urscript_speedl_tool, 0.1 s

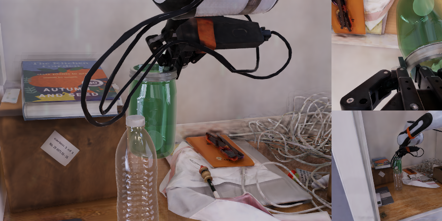R 11 179 815, -23 83 51, -91 -1 -40, 13. Camera 405, 0 30 95, 100 0 0

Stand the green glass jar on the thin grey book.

speedl(in_tool([0.181, -0.099, -0.122, -0.04, -0.01, -0.04]), a=5)
rq_move(254)
